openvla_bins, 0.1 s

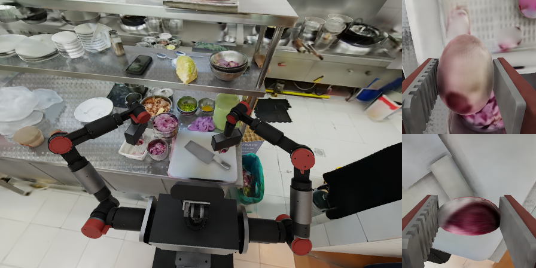R 124 91 924, -1 53 85, 94 -27 19, 38. L -349 38 927, -23 55 81, 28 -76 59, 33. Camera 920, 3 -62 -79

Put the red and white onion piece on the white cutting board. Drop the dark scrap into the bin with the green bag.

161 120 139 136 138 142 121 128 128 128 128 128 128 106
